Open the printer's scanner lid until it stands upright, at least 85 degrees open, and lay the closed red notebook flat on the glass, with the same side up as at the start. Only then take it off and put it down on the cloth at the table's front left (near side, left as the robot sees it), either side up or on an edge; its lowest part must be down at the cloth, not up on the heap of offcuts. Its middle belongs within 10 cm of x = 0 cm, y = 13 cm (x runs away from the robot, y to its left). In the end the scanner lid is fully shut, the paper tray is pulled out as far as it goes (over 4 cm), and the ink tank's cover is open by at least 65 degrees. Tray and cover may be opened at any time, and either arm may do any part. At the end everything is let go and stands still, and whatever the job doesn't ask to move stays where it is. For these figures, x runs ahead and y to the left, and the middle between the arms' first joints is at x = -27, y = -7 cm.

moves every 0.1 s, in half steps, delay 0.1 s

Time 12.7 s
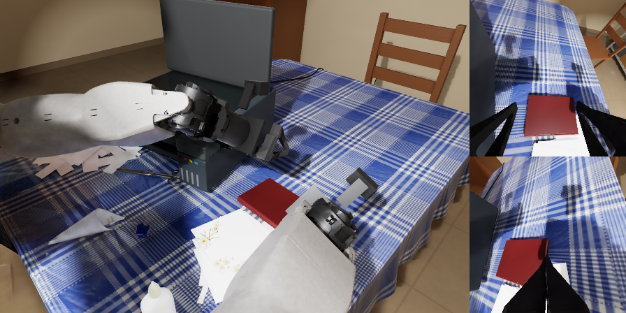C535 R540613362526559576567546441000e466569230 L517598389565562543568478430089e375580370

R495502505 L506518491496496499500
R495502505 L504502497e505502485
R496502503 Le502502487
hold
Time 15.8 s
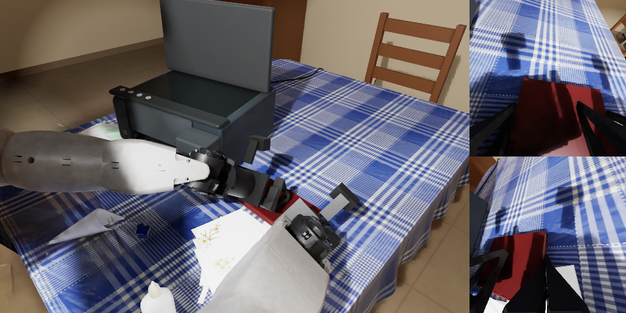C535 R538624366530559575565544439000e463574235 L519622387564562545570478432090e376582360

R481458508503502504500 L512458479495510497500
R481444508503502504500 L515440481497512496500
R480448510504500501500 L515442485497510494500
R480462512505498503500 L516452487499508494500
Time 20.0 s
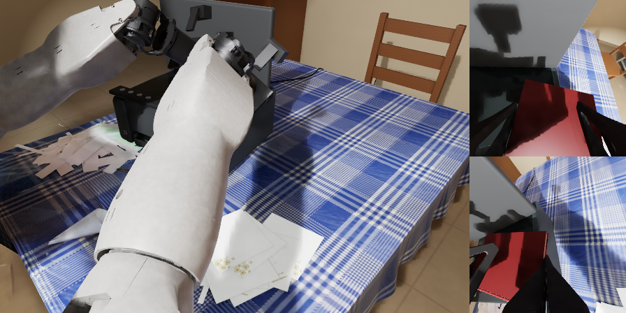C535 R504575413524561575569544443000e470572270 L486568434561561550575477438090e362584376

R427488614507486503500e499486590 L437518575498494500500e462508512
R435488604507488503500 L446522566498494500500
R456502576507492503500 L467534539
R460516557505494503500 L476544525
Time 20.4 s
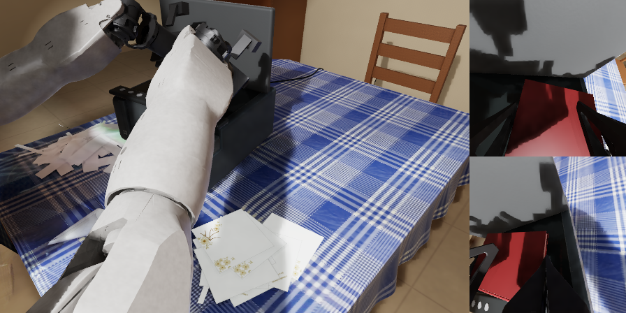C535 R494576431519561577573544448000e469571283 L474570450557561555579478442090e355585379

R476534531505496503500 L494560503
R483546518 L504570489
R488538511 L507560484
R489528508 L507546484
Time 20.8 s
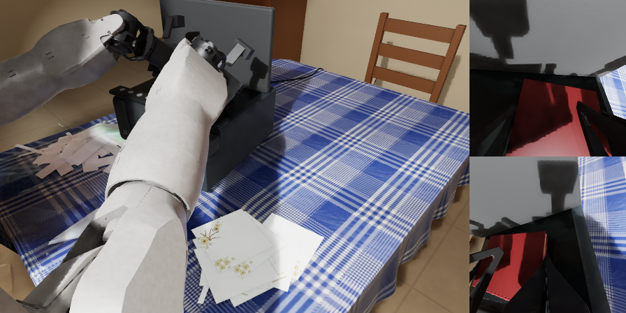C535 R493584433518560578574544449000e467571286 L472580452557562554579478442090e350585381

R487520509 L506532489
R489518506 L506528489
R496512501 L501520494
R503508493 L496512499
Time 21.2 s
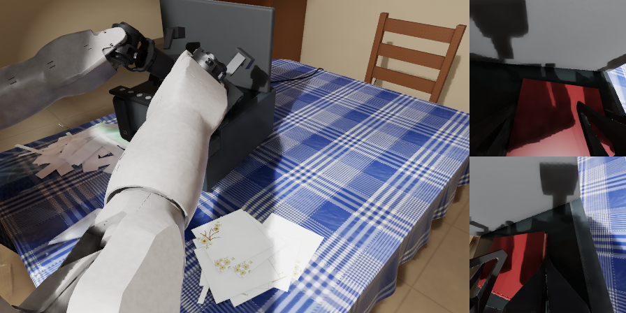C535 R493587434517559579574545450000e467572285 L472584452557562554578478442090e347586381

R510504488 L488510502
R517504484 L482510510
R525504481 L475508517
R532502477 L468508525
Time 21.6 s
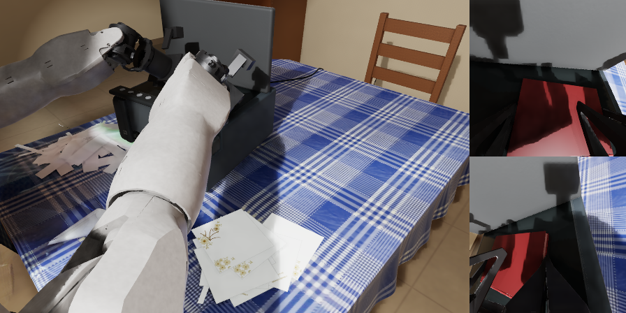C535 R492586433514558580574548453000e468572283 L472583451561561550576474440090e345586382

R536492477 L466502523501504504500
R537482479497504496500 L469496518501516506500
R535488483497506496500 L467494521503520506500e437472571
R530498488497506496500 L465492527505516507500e433464582
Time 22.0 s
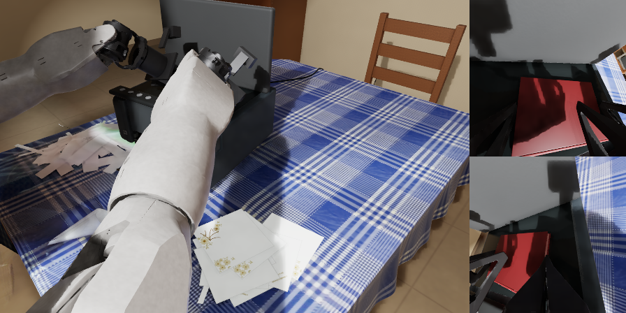C535 R493584431512558581574549454000e469571281 L470583449567562540567471432090e340584386

R527506491497506496500e513492495 L470494532507506507500e453472560
R527506491497506494500e513490495 L475494538509496504500
R531504490497508494500 L483500530507492503500
R533500492497508496500 L489506516503494504500
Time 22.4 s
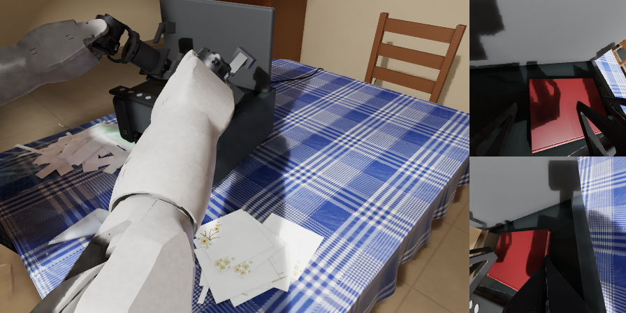C535 R493584430512559580574548453000e470571281 L467581452569561539564474428090e333581394

R523502493 L487506519503494504500
R509504496 L487504519503494504500
R504504497 L491504514
L494504509
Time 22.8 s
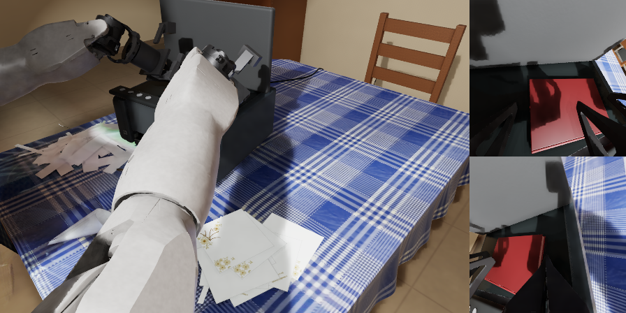C535 R495584430514559580574547452000e470570281 L467581452568562540565475428090e334581394

L495502507
L497502505
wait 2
R498510500 L503508495
R492520502 L506514491
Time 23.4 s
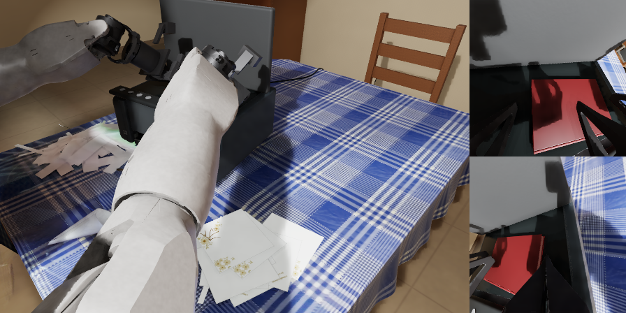C535 R496584430515559580574547452000e470570281 L467582453567562541566475429090e333580394

R488526502 L508518486e489490518
R484522503 L511522482e486486523
R481514508 L513514481
R478506512 L515504485
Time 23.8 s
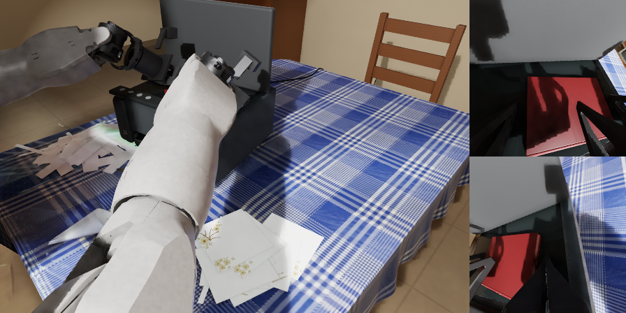C535 R496587430516559579574546451000e470571281 L468584451567561542566476429090e333580396

R473504518 L519504482
R467504521 L526504475e512492510
R467502521 L525502473e511490514
R471502520 L523504473496506501500
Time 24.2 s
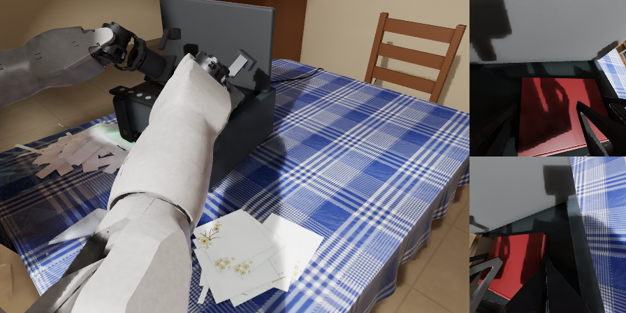C535 R493587432517559579574546450000e469571282 L471584449566561544568477430090e334579397

R476502515 L517500480496506499500
R476500511 L511500482498506498500
R475490509 L511490482498506498500
R475480509 L511480482496506499500e503490516
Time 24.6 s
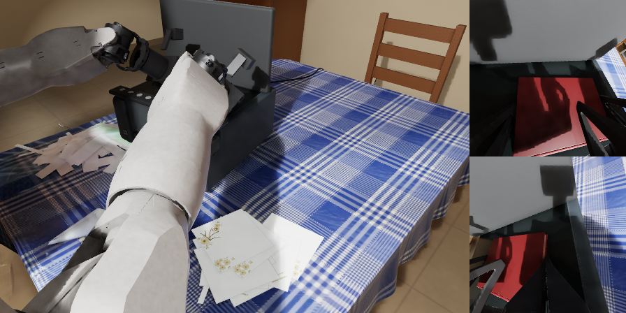C535 R494587433519559579573545449000e468571284 L471584449566562544568477430090e335578399

R477466509 L509464482496506499500e506486521
R477450509 L511448484498506498500
R474450511505496503500 L510448490
R478456512504496501500 L512458488
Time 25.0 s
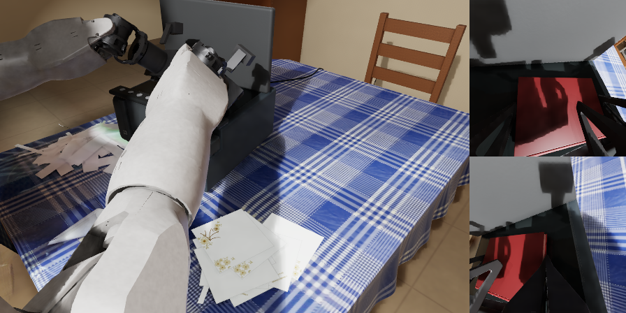C535 R493582432519560578573544448000e469571284 L471578449565563543568478430090e335576401

R480474512504496501500 L511476486e503490514
R480486510503494504500 L511490484e498492513
R478490510503494504500 L511492486499506496500
R476492511503494504500 L509492486499504496500
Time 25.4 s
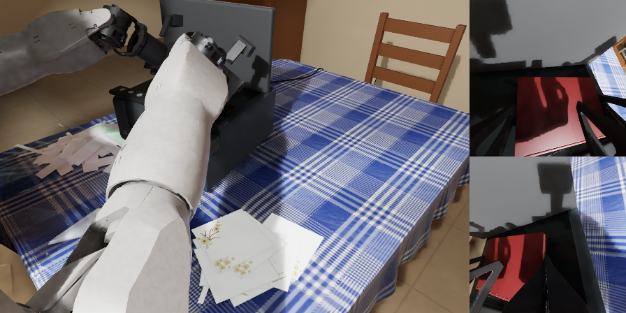C535 R493580432519560577573544448000e469570285 L471576449565563543568478430090e336575403

R478492510505496503500 L509494484
R478492510505496503500 L509494484
R480492510503496504500 L509494486497504496500
R480492510503496504500 L509494486497504496500
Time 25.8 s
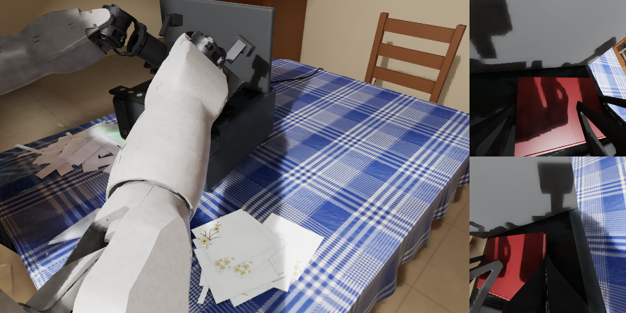C535 R493579432519560578573544448000e469570285 L471576449565563543568478430090e335575403

R481494508 L509496486
R481496508 L508498486
R481496506 L508498486
R481496506 L509498486
R481496506 L509498486
R483496507 L509498486
R483496507 L509498486
R481496506 L509498486
R483496505 L509498486
R483496505 L509498486
R483496507 L509498486
R471494496 L497494474
R462492481 L486492462
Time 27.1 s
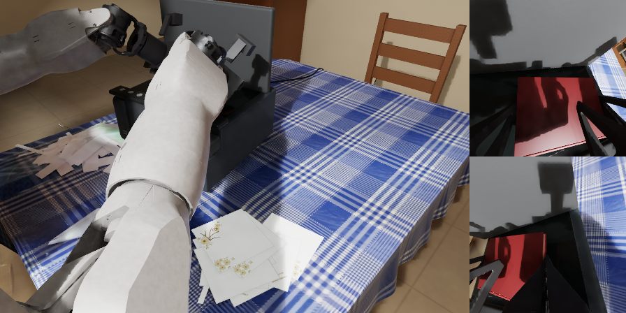C535 R493579432519560578573544448000e469571284 L471575449565562544568479430090e334575402

R439486459502494502500 L466488439
R425496439501492504500 L449498418496504499500
R425500441501492504500 L449502418494502499500
R434502454501492504500 L457506427493502497500e449510481
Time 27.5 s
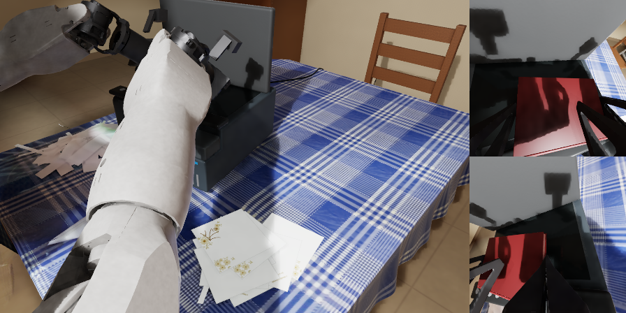C535 R483576423518559578574544449000e467574277 L461572439564562546570479431090e327577399

R444502466501492504500 L468506439493502497500e459506488
R448498472503490504500 L471500447495502497500
R448500473503490504500 L474502450495500497500
R448502473501488504500 L473508446496498499500
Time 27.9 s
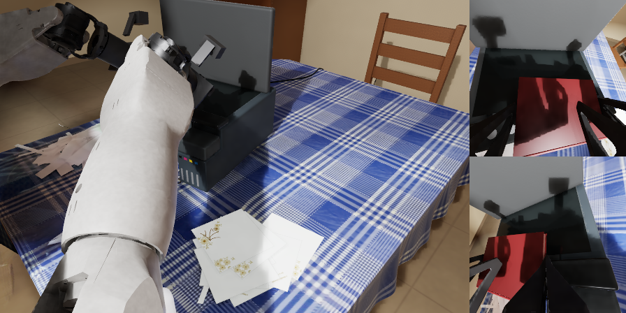C535 R476575417516559579575545452000e466576270 L454570434564561548571478433090e322582391

R444510466498488502500 L467520433494496499500e521572335
R440510463498488502500 L456520423492496500500e510562331
R428508457500486502500 L443518415491494498500e497550327
R424510454501484504500 L438520410492494500500e484536336
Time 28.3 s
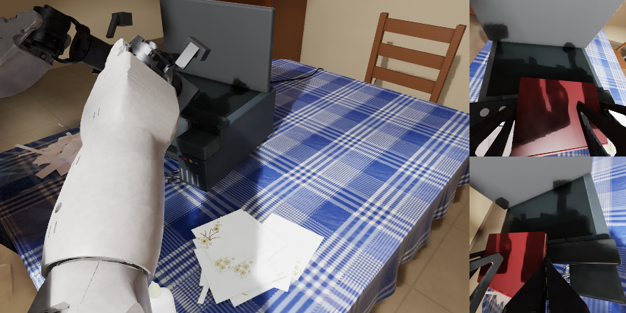C535 R467576411512559580578544456000e465576264 L445571427560560552575479437090e323591368

R419514451501484504500 L435526409492494500500e465522354
R417516451501484504500 L433528409491494498500e447510374
R413524452501486504500 L433536417492496500500
R410526454501486504500 L434542421492498500500
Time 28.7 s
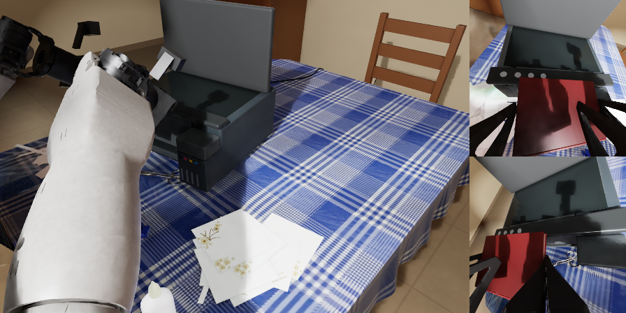C535 R456579401507560580581543461000e463577255 L431574414557561556579478443090e315594345

R410534454501486506500 L439550428492500500500e413484417
R410536458501488506500 L440554434494500501500e416478415
R415544460501490506500 L445558435493502497500
R413548462501490506500 L443560438493502497500
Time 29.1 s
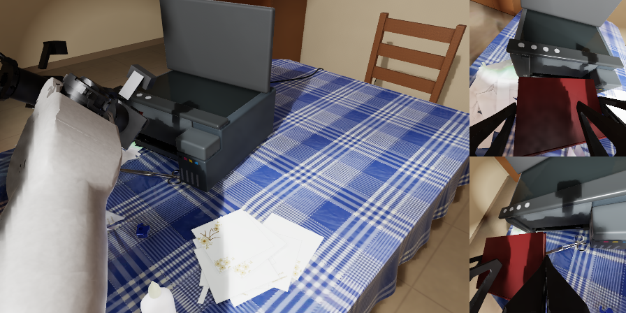C535 R443585394503560580583543464000e459579247 L418581405553561559583479448090e299590331

R413552462501490506500 L445564439494506499500e407458433
R411554460501490506500 L446564441494506501500e418454426
R413554460501490506500 L446566441491502498500
R413554460499490506500 L445566439491502498500
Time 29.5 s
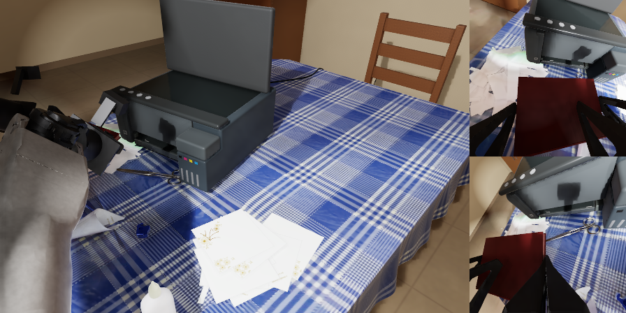C535 R431596388501559581584543467000e454580240 L405592398551561560584479450090e282582320

R411560460499490506500 L443572440494506499500e417436443
R409566461501490506500e456510462 L444576442496506499500e425434447
R419582461499492506500e457508459 L452594442493504497500
R427596459497494507500 L462606440492506500500
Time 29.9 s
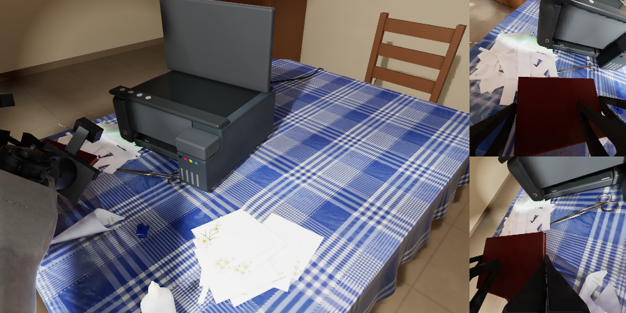C535 R419608381500559581585543469000e448581234 L393604391551561561585478452090e269572312

R444584472499494506500 L481590455494508499500
R458566482501494506500 L495570466496508499500
R474542491501494506500 L508546478497508496500
R478532492501494506500 L513532481497508496500e491502526
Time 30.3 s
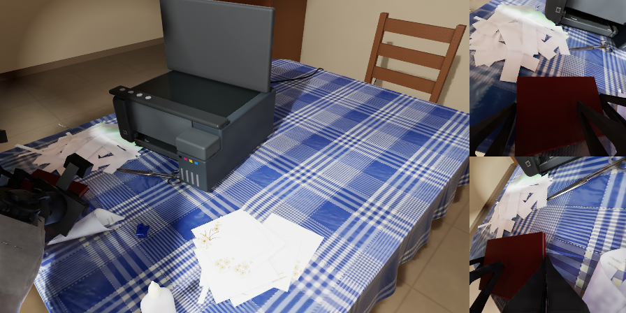C535 R414622378498560580585543469000e445582230 L388619387550563560585479451090e263567310

R480522494501496504500 L511524486497506496500e488502533
R480524492 L514520487497508496500
R484518489501494504500 L503512493500506498500
R493512485499494504500 L493508497
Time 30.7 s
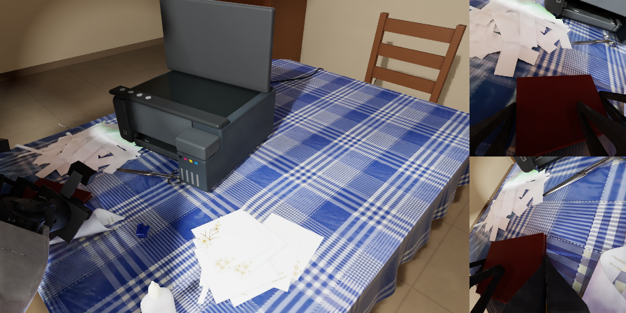C535 R415624378498558581585544470000e445582229 L388622387551562560584478451090e262567314

R502512479499494504500 L485508499498506498500e474486525
R510512476 L478508504e468482533
R520504476 L471500508
R530496476495500497500 L466492515
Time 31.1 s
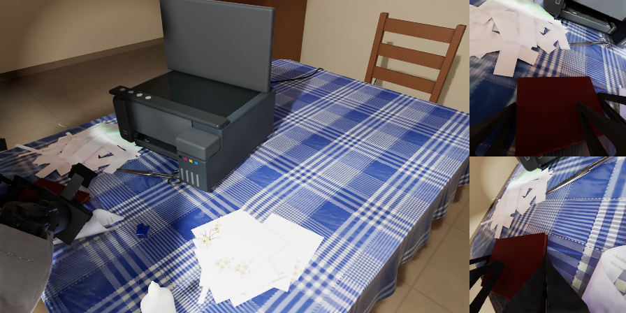C535 R414624376492557581583549474000e446580228 L388621386556561556581473448090e259565316

R535472481495502493500 L468468514503498507500
R534454487497504493500 L474450513503498507500e474480523
R533460490497506493500e506492487 L480452514505496505500e477484527
R530476488497504493500e502494487 L479466516505498507500
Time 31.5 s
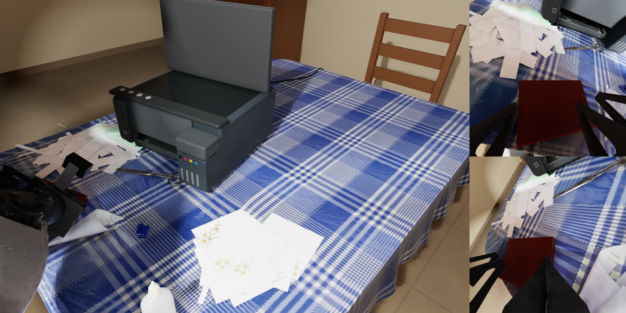C535 R413613376490557582583550476000e447579226 L387611386557561555581471448090e255562318

R528498488495506493500 L480492514504498509500
R522514488495504493500 L480504512504496509500
R524520489495504493500 L482510514505496507500
R527518491495504493500 L482510514505496507500
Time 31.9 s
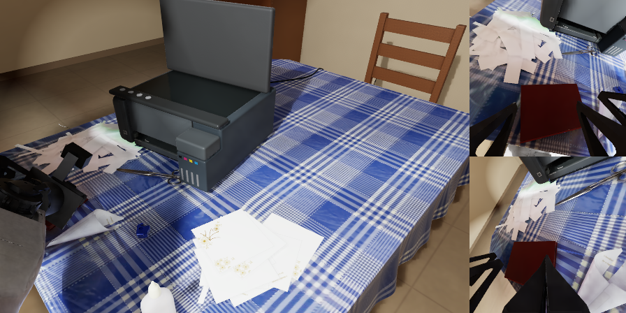C535 R414611375490557582583550475000e447579226 L386609386557561555581472448090e253561321

R527518491495504493500 L482510514503496507500
R527516491496506491500 L482508514503496507500
R521512492497504493500 L487508509503498506500
R513508493 L491506508
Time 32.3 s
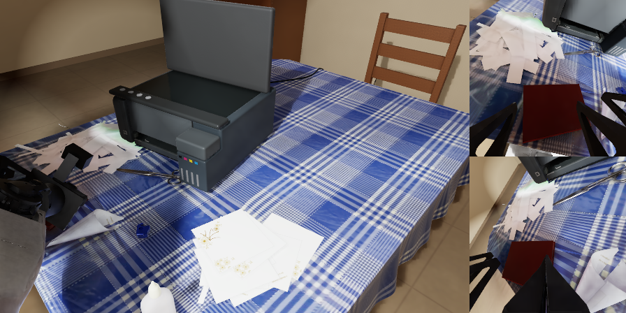C535 R416612375493558581584547474000e448579225 L385610387555562556582474448090e253561321

R507504497 L495504505
R506502499
hold
hold
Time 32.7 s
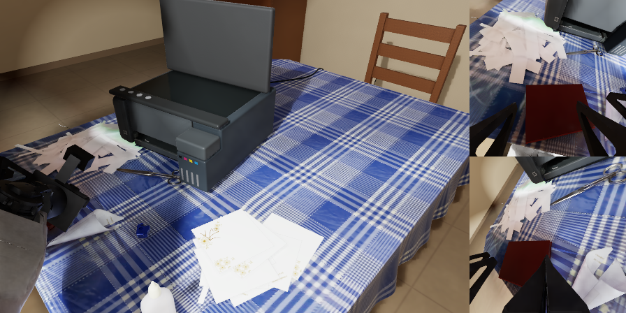C535 R417612374493558581584547473000e448579225 L384610388554562557582475449090e253561321

hold
L505486513502504500460
L511474524506508497460
L526448550511516492460
L538426568514522489460
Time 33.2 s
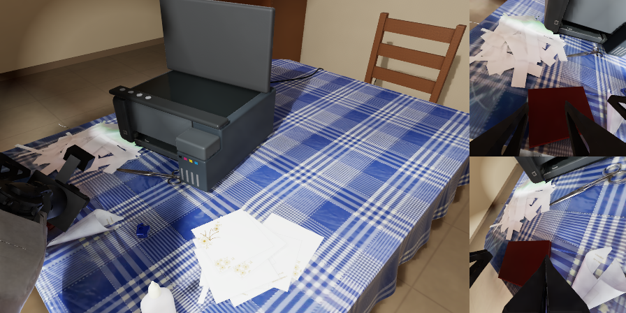C535 R417612374493559581584547473000e448579225 L385607392558560556579475444039e253561327

R513486502503502495540 L545412585516524489461e497508611
R525472501504506491540 L547412587518524488477e502508616
R551444500511512482540 L552416588518526488500
R564418502515514475540 L551420592517526491500
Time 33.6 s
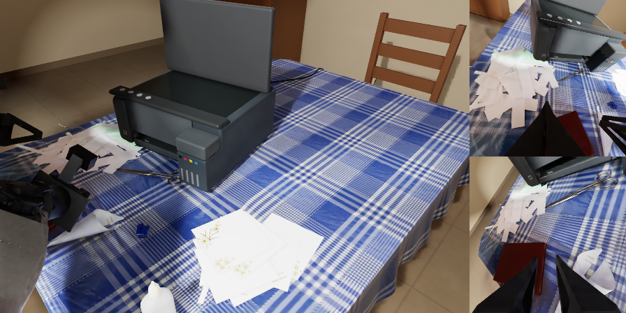C535 R422609374501557582586541470041e449578224 L394590409571548551567476430000e253563345

R578420505518516468540 L553426594515524491500
R587434507518518466535 L554428599517522491500e532510602
R594456512519520464518 L556432599516522489500
R601474515519522462506 L554434601516522489500
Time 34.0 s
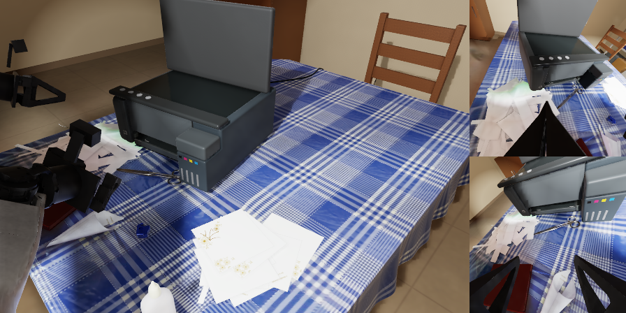C535 R438595375524543587590525463088e452575223 L404577427582538543553479418000e258564365

R601490517517522462500e493506505 L552440600515520491500
R601494517517522462500e487512509 L550442600515516493500
R594494522518520466500 L551446592513516493500e551500584
R577502530515516473500 L550450590513516491500e551498576
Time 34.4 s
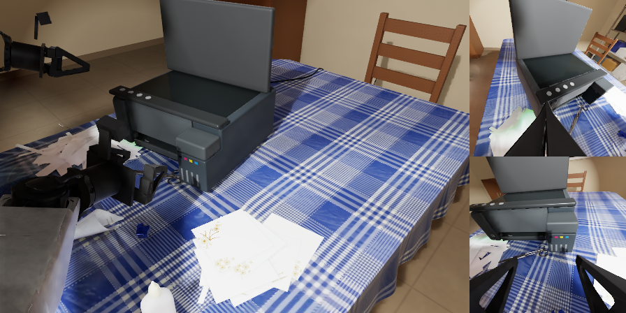C535 R460593378547522586587505451088e453576225 L413566445589530535541485410000e266563383

R565504542511510482500 L549458584511514492500
R557498554508506488500e488526551 L545462583509512494500
R539492554505502495500e483526548 L543458583511512494500
R519498547 L543456585511512494500
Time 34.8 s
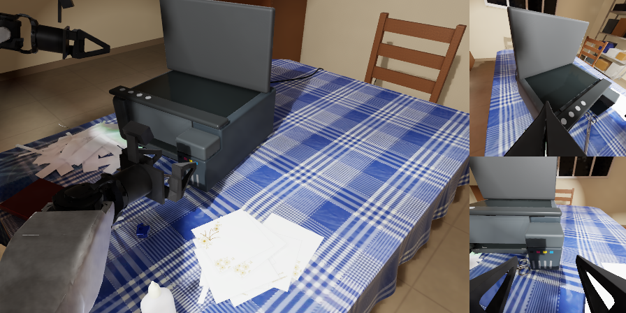C535 R473594385554513583584499445088e452579230 L422560460593524527531488406000e276562396

R499504529 L542460581511510494500
R499500515 L544460577509510492500
R495496507 L542458577509510492500
R497498505 L542458577509512492500
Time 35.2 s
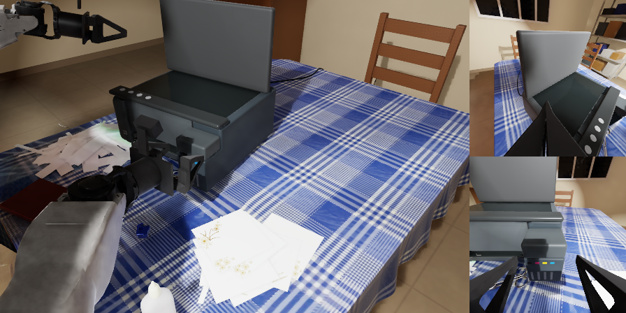C535 R473595388553513584584499446088e451581234 L430555473596520521523492403000e286560406

R497498505 L542458577511510492500e570496543
L542458577511510492500e574496543
Re486506501 L543462573509510492500
Re486506501 L544464567507512493500
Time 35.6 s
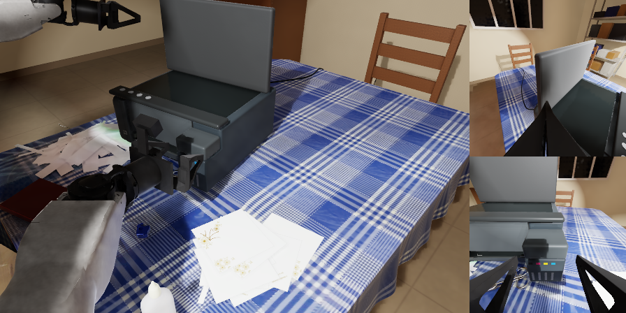C535 R473594389552513584585500447088e450581235 L437549488598515514514498401000e298558415

L533468557505508495500
R497504496 L525470546505504495500
L516480521
L511494502
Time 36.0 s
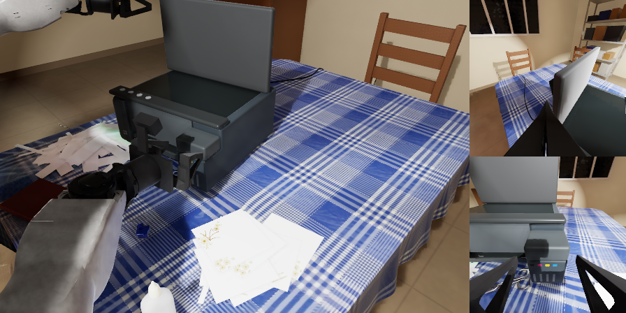C535 R473594389553513584585500447088e449581235 L441543497599512511511501401000e306556420

L505504495
L503506495
L502504498
L502504498
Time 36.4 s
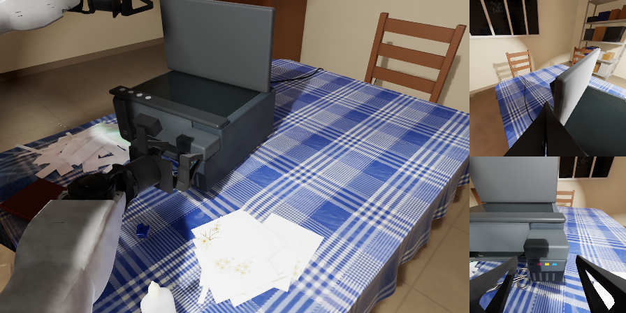C535 R473594389553513584585500447088e449581235 L442544497599512511511501401000e307556420

L502502498
hold
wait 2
L517500513
L532502528
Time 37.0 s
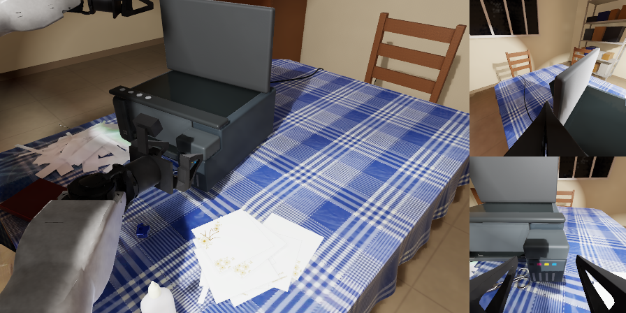C535 R473594389553513584585500447088e449581235 L442545497599512510510501401000e310556421

L554498538
L566484536
L567482511
L564484483
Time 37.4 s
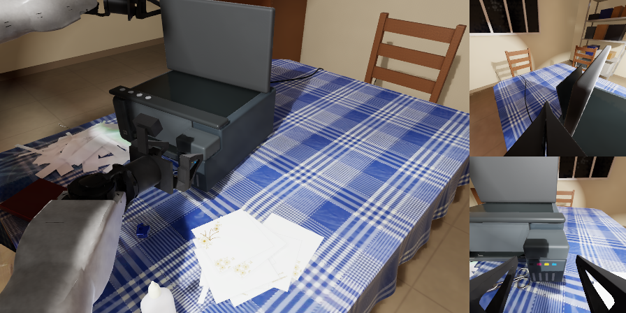C535 R473594389553513584585500447088e449581235 L453546503599512511511501401000e319556423

L530488457498500502500
L497494445497502507500
L465500423498502513500
L445504407499504515500
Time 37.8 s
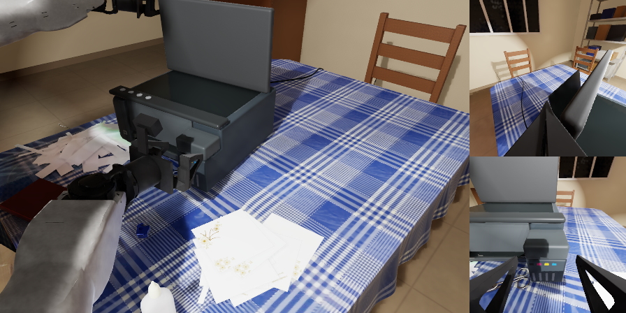C535 R473594389553513584585500447088e449581235 L455545494598516512513500401000e318557421

L441516395499504516500e408516467
L441528395497504517500e415516464
L448548402497500517500
L450564400496500519500
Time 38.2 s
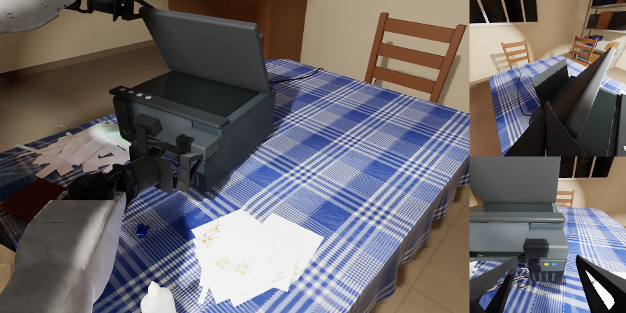C535 R473594389553513584585500447088e449581235 L444547479596526515514502401000e303559415

L458582402494498520500
L465586415494494520500
L476590429494490520500
L483594434494490520500
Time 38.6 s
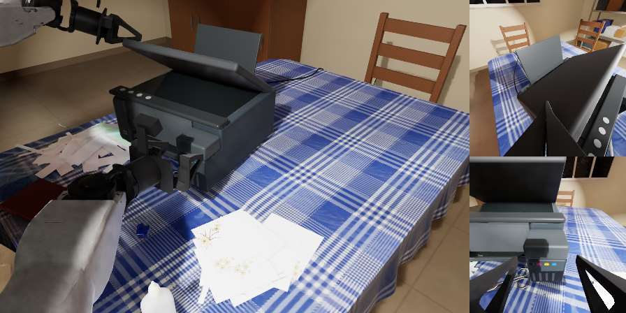C535 R473594389553513584585500447088e449581235 L437563465590539520521502402000e292562408

L492582451494492513500
L497572464494494511500
L497554486496494509500
L497542494497496507500
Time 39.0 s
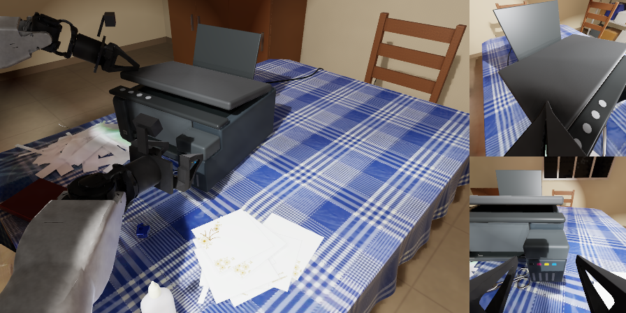C535 R473594389553513584585500447088e449581235 L436578457585547522525501403000e290566403

L498534498499496504500
L496532503499496504500
L496524501
L496518499
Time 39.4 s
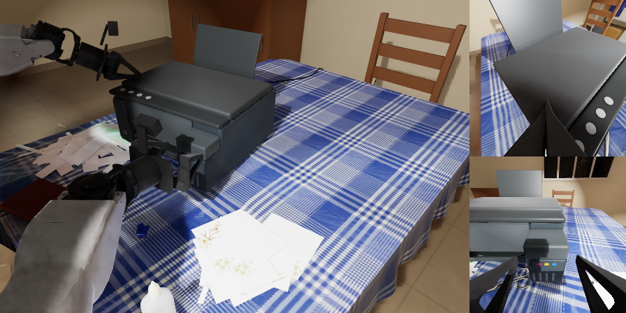C535 R473594389553513584585500447088e449581235 L436581457585547524526501404000e291567401

L489494488
L485470476
L482458469
L488450472
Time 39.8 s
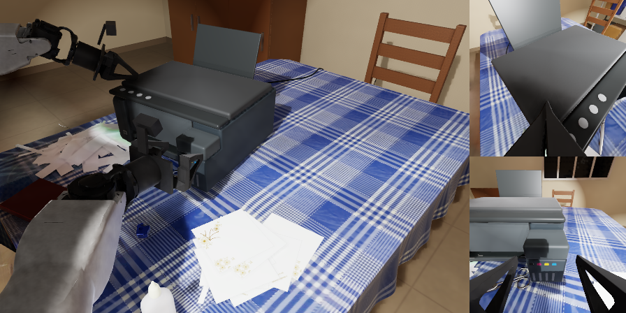C535 R473594389553513584585500447089e449581235 L435578452584549522526499404000e289567401

L490468492e484480513
L496488499e489484514
L496498503
L499498504
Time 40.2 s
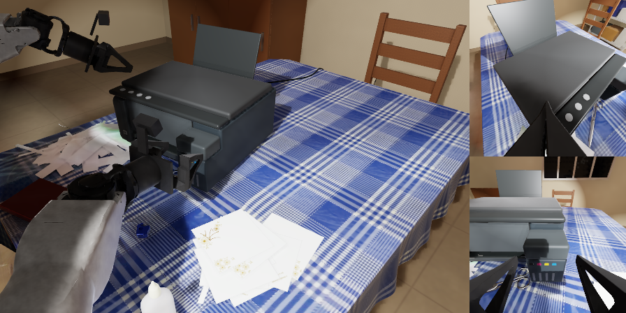C535 R473594389553513584585500447089e449581235 L433574452584550523527500404000e287565402

L499496504
L498498502
hold
R503504507 L500498502500498500509
R507506515
R510508522
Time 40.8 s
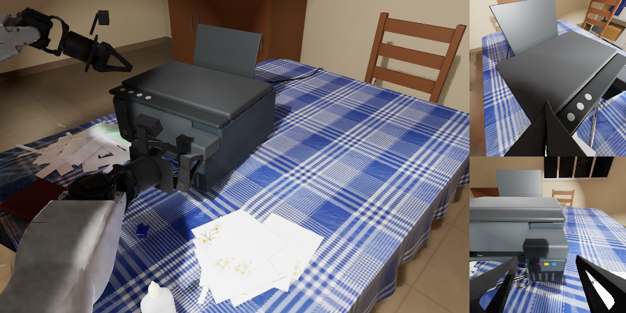C535 R473596389553514584585499447089e449582236 L433574452583550524527500404000e287564402

R514502528 Le492484514
R514498528 Le491480518
R513500526
R507502517500500500495 L497498505
